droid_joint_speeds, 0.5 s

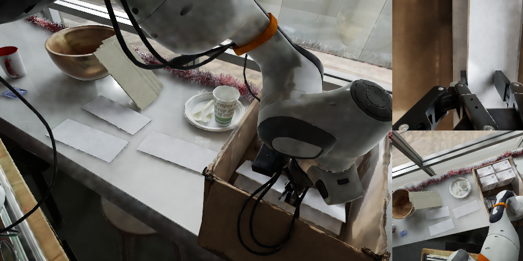R joints -41 49 -1 -86 21 133 18, 555 -432 73, 15 20 -97, 94 28 20, 40. Camera 134 -542 603, 52 53 -68, 73 -69 2

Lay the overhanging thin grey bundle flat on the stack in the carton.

[0.04, -0.29, -0.09, -0.11, -0.03, -0.20, 0.04, 0.55]
